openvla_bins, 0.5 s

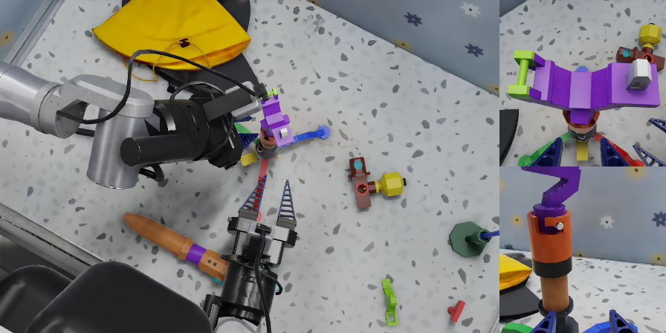R 47 28 1154, 23 -95 23, 97 23 -5, 37. L 2 -64 1045, 63 -10 77, 37 91 -18, 28. Camera 1317, 0 -18 -98

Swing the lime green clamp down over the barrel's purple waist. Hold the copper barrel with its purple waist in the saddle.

155 159 135 114 125 120 90 112 122 118 109 124 107 79
